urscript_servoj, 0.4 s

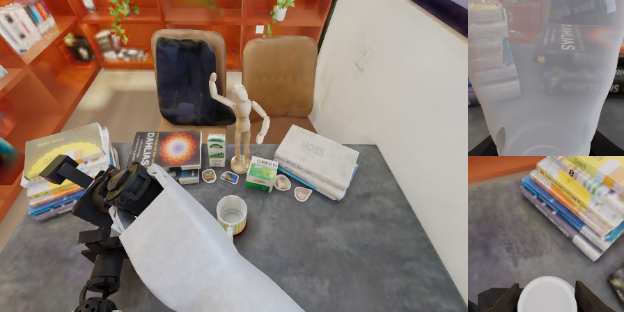R joints -14 -1 45 88 11 -40 36, 485 261 195, 25 74 -62, 95 -32 0, 39. L joints -22 5 -2 -90 6 -13 -10, 484 259 68, 98 12 -17, 12 -99 0, 56. Camera 286 -26 606, 60 -3 -80, -3 -100 1
servoj([-0.2370, -0.0257, 0.7916, 1.5424, 0.1968, -0.6952, 0.6200]) # right
rq_move(143) # right
servoj([-0.3893, 0.0933, -0.0371, -1.5647, 0.1101, -0.2260, -0.1693]) # left
rq_move(97) # left

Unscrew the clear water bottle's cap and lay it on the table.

servoj([-0.3413, -0.0690, 0.8366, 1.4770, 0.1764, -0.5956, 0.7986]) # right
rq_move(255) # right
servoj([-0.3903, 0.1972, -0.0400, -1.5581, 0.1764, -0.2318, 0.0217]) # left
rq_move(212) # left
